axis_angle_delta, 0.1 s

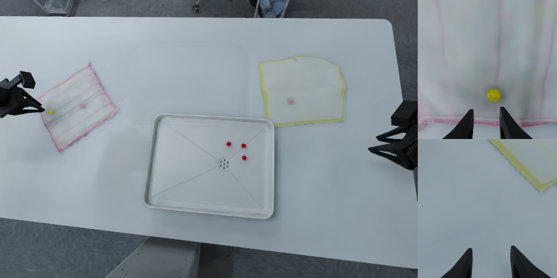R 419 -522 118, 18 24 -95, 79 -61 -1, 34. L 488 496 45, 7 -8 -99, -78 -62 0, 22. Camera 323 -145 541, 19 8 -98, 8 -99 -7

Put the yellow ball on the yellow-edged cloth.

right position: 0.0 0.0 0.0; rotation: 0.30 -0.71 0.63 0.1; gripper: 3.4
left position: -0.4 -0.2 -1.2; gripper: 2.3
